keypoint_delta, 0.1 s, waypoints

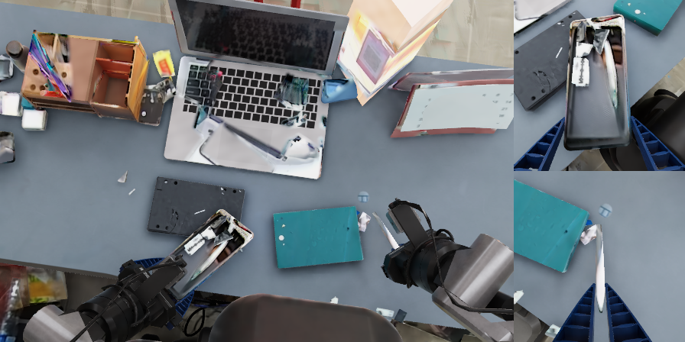R 268 1098 95, -15 96 25, 86 0 51, 12. L -157 1116 42, 44 80 40, 68 1 -74, 81. Camera 1163, 0 98 22, 100 0 0

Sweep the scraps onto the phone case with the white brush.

R507507480515499515512499500 L448502508457500558496500480
